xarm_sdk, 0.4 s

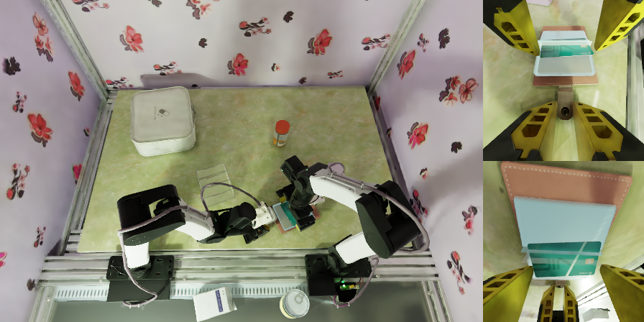R 170 -173 30, -9 14 -99, -89 -45 1, 92. L 140 -84 13, 27 -71 -65, -94 -35 0, 20. Camera -170 0 972, 50 -1 -87, -1 -100 0
right.set_servo_cartesian([169.8, -173.2, 29.8, 179.3, 9.6, -63.1])
right.set_gripper_position(839)
left.set_servo_cartesian([140.1, -84.4, 12.9, 179.8, -49.2, -69.1])
left.set_gripper_position(183)

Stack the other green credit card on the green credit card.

right.set_servo_cartesian([168.7, -169.1, 28.1, 179.5, 11.3, -62.9])
right.set_gripper_position(850)
left.set_servo_cartesian([140.1, -84.4, 12.9, 179.9, -49.2, -69.3])
left.set_gripper_position(147)
